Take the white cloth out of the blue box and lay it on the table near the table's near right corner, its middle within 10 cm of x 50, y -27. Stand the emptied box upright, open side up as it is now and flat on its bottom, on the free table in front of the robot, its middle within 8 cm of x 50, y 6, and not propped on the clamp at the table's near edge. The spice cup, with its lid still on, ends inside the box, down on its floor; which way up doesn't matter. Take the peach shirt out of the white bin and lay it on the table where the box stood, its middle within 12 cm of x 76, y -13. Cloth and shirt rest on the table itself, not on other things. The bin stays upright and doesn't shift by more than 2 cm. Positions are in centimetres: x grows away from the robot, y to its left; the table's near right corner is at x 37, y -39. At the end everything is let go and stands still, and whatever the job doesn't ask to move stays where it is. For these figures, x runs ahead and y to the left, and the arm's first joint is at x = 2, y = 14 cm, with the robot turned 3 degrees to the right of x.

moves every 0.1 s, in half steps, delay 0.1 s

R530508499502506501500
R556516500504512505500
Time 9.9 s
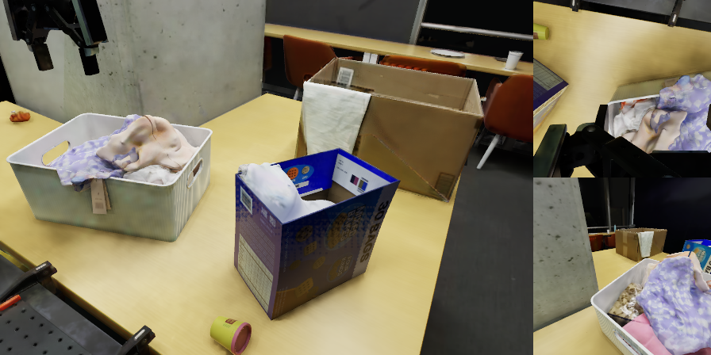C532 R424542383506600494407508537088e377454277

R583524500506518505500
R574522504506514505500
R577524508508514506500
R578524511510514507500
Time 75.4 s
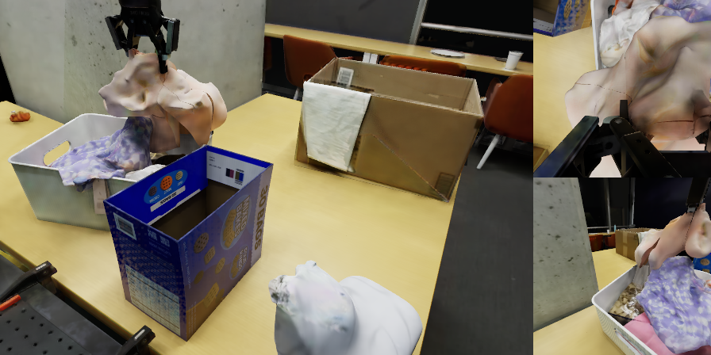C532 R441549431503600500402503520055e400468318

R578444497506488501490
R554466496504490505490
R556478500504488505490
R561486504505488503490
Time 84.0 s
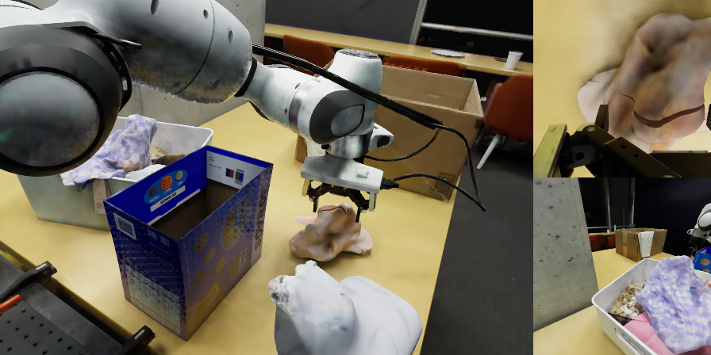C532 R540617400506600505407504536088e444522325

R493496496
R493496496
R494498495
R494452495
R495408493
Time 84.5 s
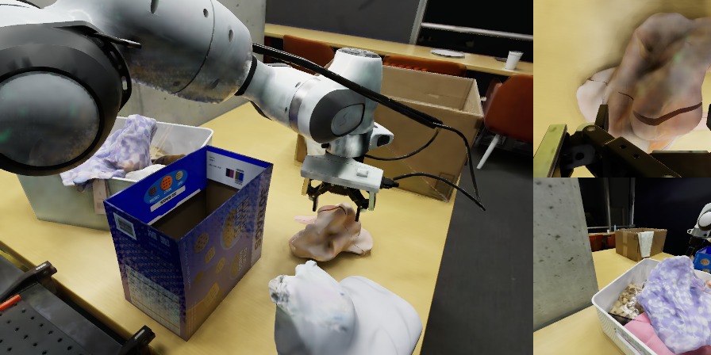C532 R540617400505600505407503536088e444521325

R487370482
R479352471
R466354453
R455362439
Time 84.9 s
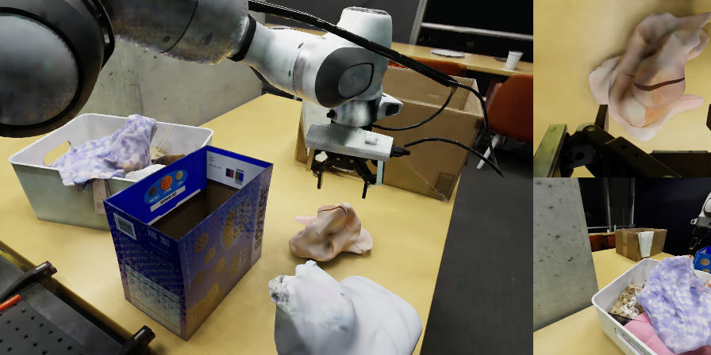C532 R541599399506600505407504536088e442511323

R458412447
R464456461
R472494476
R481514488
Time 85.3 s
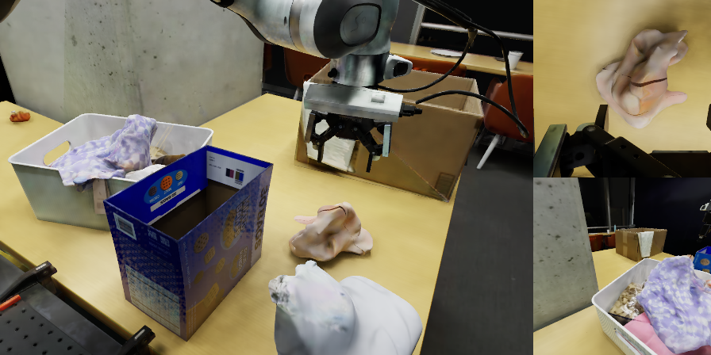C532 R537582393506600505407504536088e438497319

R490518493
R497512496
R502504501
R505498503
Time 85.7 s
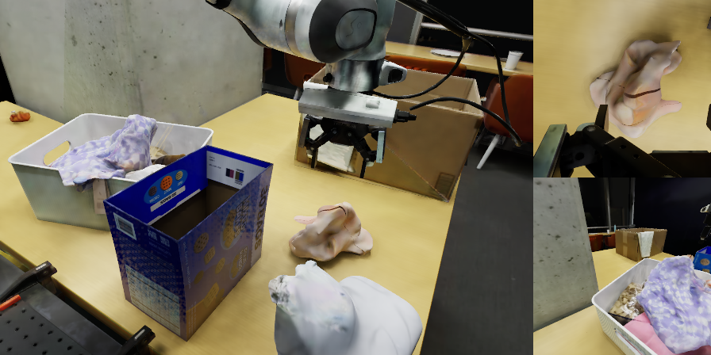C532 R534585392504600503407502536088e438495318

R505496503
R505496503
R504498502
hold
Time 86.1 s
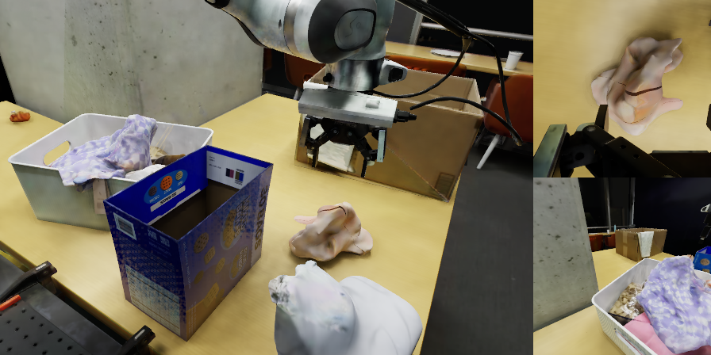C532 R535584392505600504407503536088e437494318

hold
hold
hold
hold
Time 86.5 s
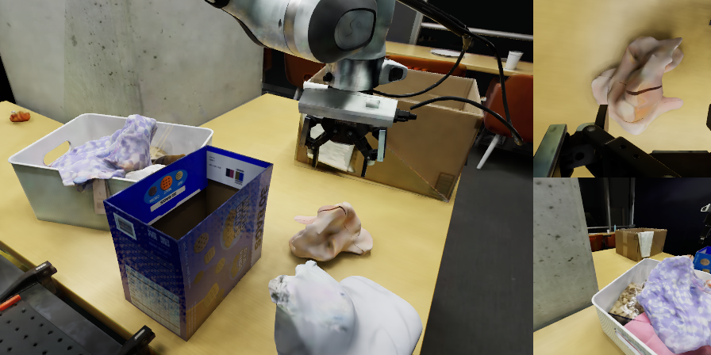C532 R535584392505600504407503536088e437494318

hold
hold
hold
hold
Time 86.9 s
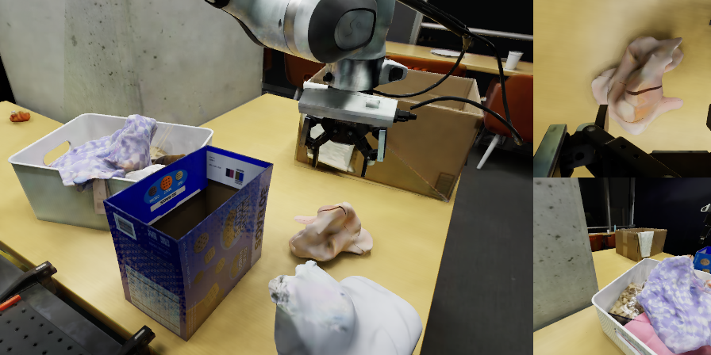C532 R535584392505600504407503536088e437494318

hold
hold
hold
hold
